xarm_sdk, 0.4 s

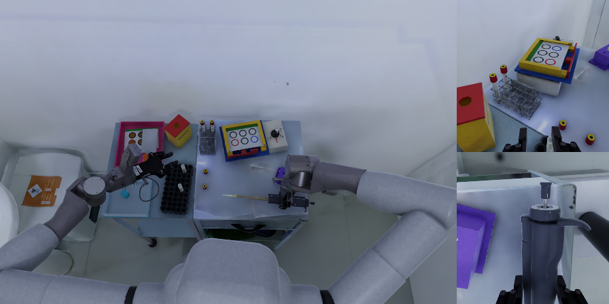R 327 -178 63, -6 7 -100, -100 6 7, 38. L 442 196 130, 51 -80 -32, -84 -55 2, 29. Camera 30 -1 1134, 40 1 -92, 2 -100 0
right.set_servo_cartesian([327.1, -177.7, 62.8, 176.2, 3.6, -93.8])
right.set_gripper_position(456)
left.set_servo_cartesian([441.8, 196.1, 130.1, 176.8, -71.3, -53.8])
left.set_gripper_position(349)

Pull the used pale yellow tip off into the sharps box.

right.set_servo_cartesian([333.1, -160.5, 70.8, 171.6, 7.3, -101.2])
right.set_gripper_position(0)
left.set_servo_cartesian([494.7, 209.7, 135.0, 179.6, -70.7, -61.4])
left.set_gripper_position(357)
